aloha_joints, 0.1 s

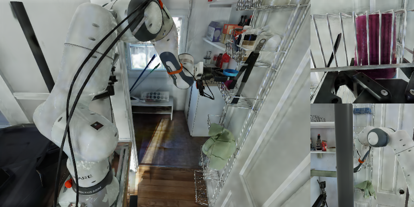R joints 56 30 -11 -102 -110 115 143, 665 416 325, 98 -22 2, 22 97 5, 88. Camera 192 -282 592, 6 84 -53, 100 -6 0
[0.982, 0.523, -0.195, -1.784, -1.914, 2.009, 2.488, 1.00]

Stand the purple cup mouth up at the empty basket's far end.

[0.987, 0.514, -0.192, -1.795, -1.909, 1.998, 2.481, 1.00]
